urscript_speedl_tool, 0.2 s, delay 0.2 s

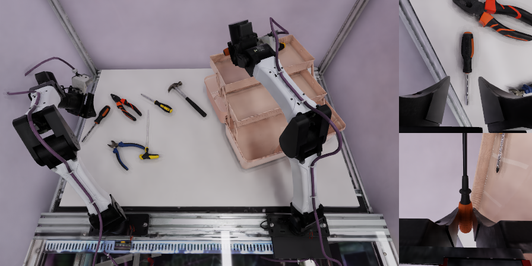R 123 572 701, 20 47 86, 33 79 -51, 24. L -484 768 568, 23 81 54, 91 1 -41, 54. Camera 858, -2 86 51, 100 2 0

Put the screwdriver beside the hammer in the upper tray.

speedl(in_tool([-0.031, 0.042, 0.046, -0.08, -0.03, -0.07]), a=5) # right
rq_move(255) # right
speedl(in_tool([-0.035, 0.006, 0.066, -0.02, -0.02, -0.01]), a=5) # left
rq_move(104) # left
